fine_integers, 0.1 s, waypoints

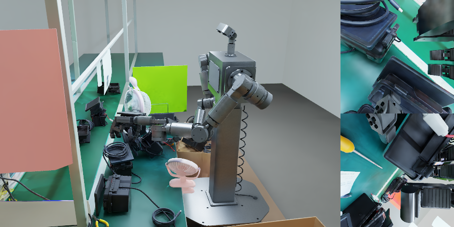R 412 -65 81, 81 -4 -59, -59 -4 -81, 69, tips -59 -53 145, -85 -143 146, -47 -138 137, -6 -90 64. L 595 37 136, 0 11 -99, 95 -32 -3, 80, tips -61 67 140, -73 154 129, -53 183 130, -11 105 33. Camera 529 1772 906, -10 -93 -34, -99 11 0
41203,-6530,8145,-16831,16589,-9023,6882,-5897,-5252,14465,-8476,-14272,14617,-4736,-13759,13676,-559,-8993,6378,59526,3738,13617,-24798,-17751,-1050,8000,-6090,6740,13951,-7310,15361,12939,-5272,18292,12979,-1082,10476,3316

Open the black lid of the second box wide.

41175,-6481,8130,-16782,16666,-8979,1918,-5949,-5247,14483,-8426,-14192,14603,-4762,-13813,13702,-557,-8996,6388,61221,3441,11611,-24693,-17830,-820,8072,-6090,6740,13951,-7296,15333,12935,-5230,18210,12984,-1109,10478,3228
